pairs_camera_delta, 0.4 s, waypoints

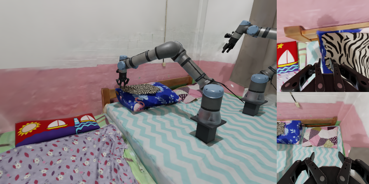R 928 -424 1509, -23 72 66, 86 -17 49, 87. L -164 -52 1446, -8 88 47, 91 -13 40, 36. Camera 612, 0 -95 -31

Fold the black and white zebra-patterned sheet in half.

L: position x=+1 y=+24 z=+9 rotation rx=-0.1 ry=+0.0 rz=-0.1 grip=-1
